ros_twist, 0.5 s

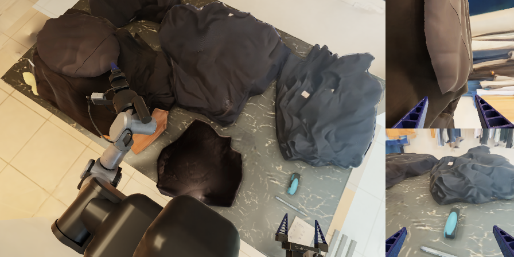R 299 -344 116, 94 34 -9, 34 -94 0, 102. L 393 531 209, 47 85 -23, 25 12 96, 58. Camera 141 11 981, 26 17 -95, 53 -85 0

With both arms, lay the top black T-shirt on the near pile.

right_twist: {linear: {x: 0.000, y: 0.000, z: 0.000}, angular: {x: 0.00, y: 0.01, z: -0.01}}
right_gripper: {position: 0.103}
left_twist: {linear: {x: 0.000, y: -0.007, z: -0.048}, angular: {x: -0.15, y: -0.42, z: 0.33}}
left_gripper: {position: 0.052}
